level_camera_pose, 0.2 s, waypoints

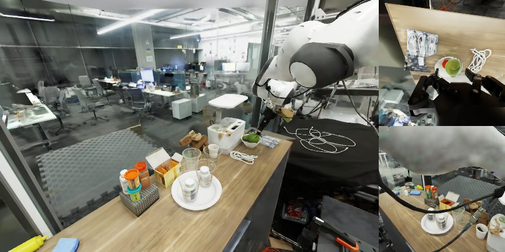R 405 421 839, -21 95 22, -61 5 -79, 76. Camera 541, -2 40 92, 100 5 0
R601605460479595522439505421076

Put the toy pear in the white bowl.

R602603455479596520440503420076
